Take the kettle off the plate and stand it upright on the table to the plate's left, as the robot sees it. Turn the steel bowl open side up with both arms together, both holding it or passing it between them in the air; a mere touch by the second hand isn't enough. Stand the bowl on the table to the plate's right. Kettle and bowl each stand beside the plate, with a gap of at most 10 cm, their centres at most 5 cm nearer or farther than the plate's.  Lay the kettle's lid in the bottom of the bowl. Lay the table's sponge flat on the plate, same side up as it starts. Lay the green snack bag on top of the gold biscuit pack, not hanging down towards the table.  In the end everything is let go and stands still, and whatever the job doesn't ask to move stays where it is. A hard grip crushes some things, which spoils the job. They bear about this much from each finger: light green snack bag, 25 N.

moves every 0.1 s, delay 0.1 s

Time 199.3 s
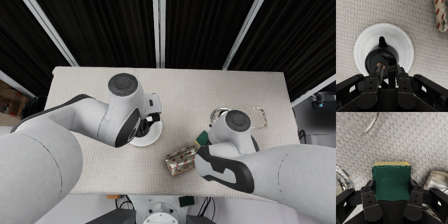C569 R551710291500600500430500428052e561558222 L476686308501600502520502402022e443552221

R500489498500500500488 L489498516497502501500
R500478498500500500488 L491500509497502500500
R500465498 L493501502497502500500
R500455497 L494501496497502500500
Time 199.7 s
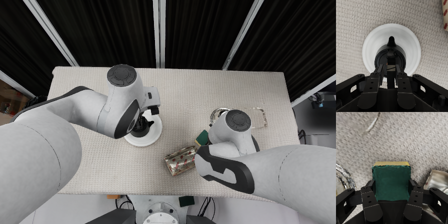C569 R551708292500600501430501429052e561557220 L476686312500600502520502402020e443553222

R499455494 L494500496497502500479
R500460493 L494499496498502500479
R500473491 L494499496498502500484
R501485489 L494500496498502500487
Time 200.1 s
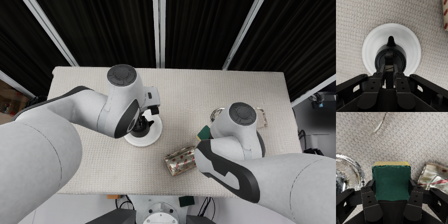C569 R551697293501600502430502429052e560553212 L476686312500600502520502402013e443553223

R501493488497499501490 L494499496498502500487
R501496489497499501490 L494499496498502500487
R500497490497499502490 L494486496498502500490
R500496491 L494474496
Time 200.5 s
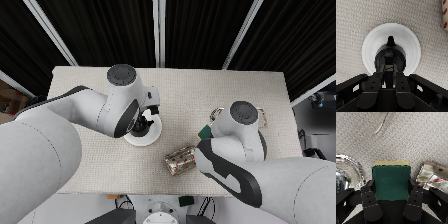C569 R551696292501600501430501429052e559552210 L475686311500600501519501402013e443552222

R500496493 L496464497
R501496495 L499457500
R500497497 L502463501
R500498499 L503473500
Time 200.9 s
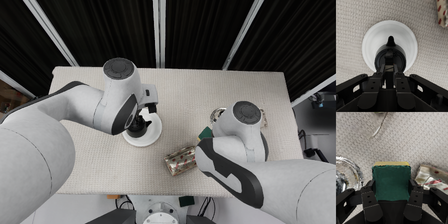C569 R551695290500600500430500428052e559552208 L473678311499600500518500402013e443551218

L503484499
L504490499
L504493499
L504493499
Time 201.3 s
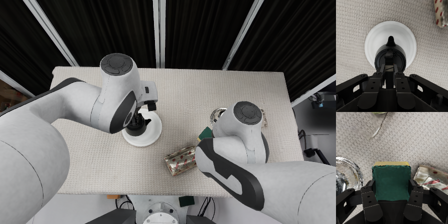C569 R551695290500600500430500428052e559552208 L473676311499600500518500402013e442551216

L503493500
L502493500
L502494500
L501497500
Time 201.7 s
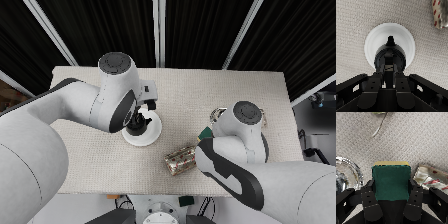C569 R551695290500600500430500428052e559552208 L474675311500600500519500402013e442550215

hold
hold
hold
hold
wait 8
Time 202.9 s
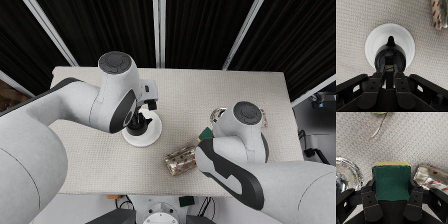C569 R551695290500600499430499428052e559552208 L474675311500600500519500402013e442550215

hold
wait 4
L486500501
L472500501
R490495502500499500490 L455501501
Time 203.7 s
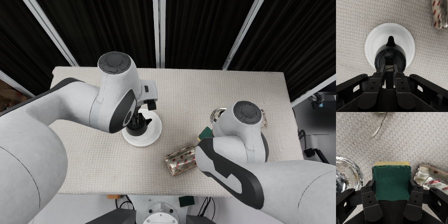C569 R551695290500600500430499428052e559552208 L472675311500600500519500402013e442550215

R480489505500498500490 L443501500
R457490510500495500490 L438500498
R437492513500492499490 L438499497
R421495515500491499490 L440498496
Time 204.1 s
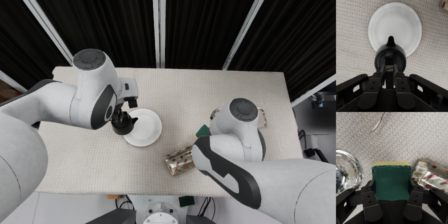C569 R544693294499600501433500425052e558552209 L454676313500600498519498402013e439550215

R415499517499490499490 L442497497
R416502519499489498490 L443498497
R419504522499489498490 L444500497
R421504524499490498490 L455509497
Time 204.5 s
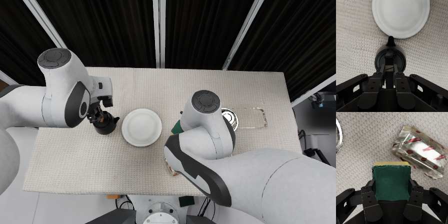C569 R515692299498600501443500418052e552555216 L434677313500600498519498402013e436550215

R421504524499490498490 L466519497
R421505525499490498490 L483524498
R420506525499489498490 L494528500
R432518522500491497490 L501525501
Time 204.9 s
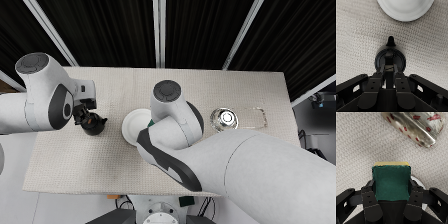C569 R491692306498600500453499412052e546562226 L427682313500600499519499402013e434551218

R445529519500493497490 L502521502
R468539514500496497490 L502513502
R485544510500498497490 L502507502
R497539509 L502502502501501500514
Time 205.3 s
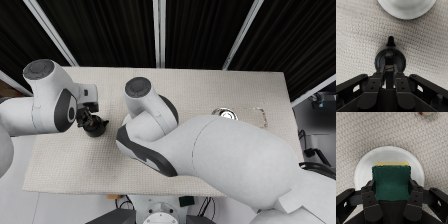C569 R481700308498600498457498410052e542568234 L427687313500600499519499402013e434552221

R499531509 L502500502501501500511
R497522508503500499490 L502501501501501500511
R496516507504500499490 L502501500
R495509506504500499490 L501503491
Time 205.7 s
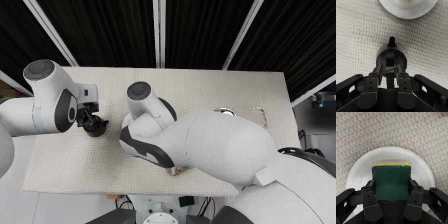C569 R482709309499600496456496410052e540573238 L427686314500600500518500402024e434552221

R495505505504500499490 L500505482
R496505505504500500533 L500509475
R496505505504500500533 L500510470
R496505504504499500531 L501511469
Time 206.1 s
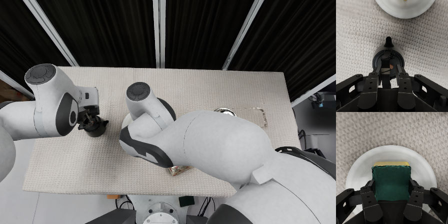C569 R481709309499600497456497410062e540574239 L427689310500600500518500402024e434552220

R497503504503499499523 L502512470
R497486502503500499509 L503515472
R498470502 L503518475
R512452503502500500500 L503519478
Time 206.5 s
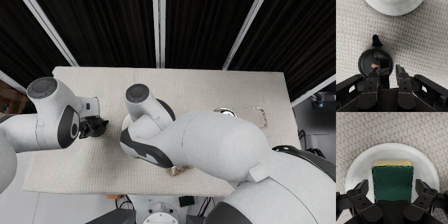C569 R480708311499600500457500410080e540573238 L428694302500600500518500402024e434551219

R528439502501499501500 L503519481
R555450499500498502500 L502514486
R578466496498497503500 L502510492
R593483492498496503500 L501506496
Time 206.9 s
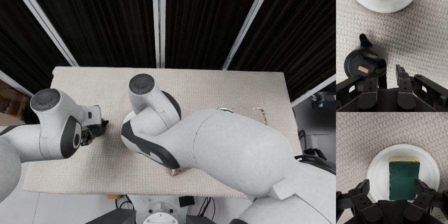C569 R490696316498600504457503410080e545568234 L428697299500600500518500402024e434551219

R596493491498496505500 L501504498
R592497492500496506500 L501489498500499500505
R587497492501496507500 L501474498500499500505
R584495493501495507492 L515461502499502499510
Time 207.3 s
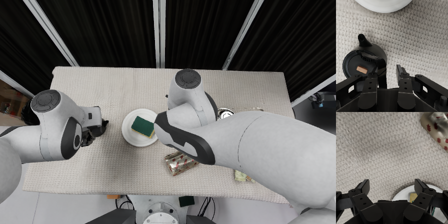C569 R523697317494600503460500409078e557562229 L428695299500600501518501402031e435550216

R583493494501495507492 L530452505498505498507
R582493496502495506495 L554464511498509496511
R581494497502495506500 L573481516498513495507
R580494497502495506500 L584498519497515494505
